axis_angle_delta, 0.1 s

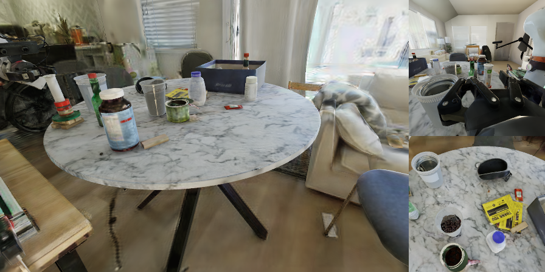R 308 227 173, 11 -99 1, -99 -11 -2, 60. Camera 82 -643 284, 69 55 -47, 60 -80 -4

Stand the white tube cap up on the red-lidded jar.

position: -0.6 0.1 1.3; rotation: 0.08 0.68 -0.73 2.2; gripper: 5.9
